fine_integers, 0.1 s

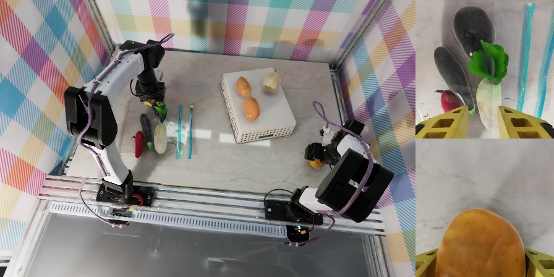R 215 -409 29, 25 -3 -97, -12 -99 0, 62. L 321 238 147, 3 0 -100, 7 -100 0, 25. Camera -185 3 860, 47 3 -88, 10 -100 2
21506,-40921,2889,30948,-1926,4007,6194,32106,23756,14650,31373,1121,495,2477

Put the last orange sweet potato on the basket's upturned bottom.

21183,-40924,4669,30935,-1928,3999,2100,32097,23729,14657,31364,1149,508,2397
